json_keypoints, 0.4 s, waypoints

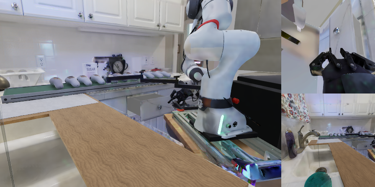R -15 -528 -115, 68 -23 -70, 36 -72 59, 44. Camera 400 591 237, -16 -96 -22, -99 17 0
{"arm": {"points": [-95.7, -500.0, -31.1, -26.0, -504.7, -133.8, -3.1, -550.9, -96.3]}}

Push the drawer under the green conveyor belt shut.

{"arm": {"points": [-62.0, -571.1, -51.5, 13.8, -586.8, -148.7, 34.4, -628.6, -104.7]}}
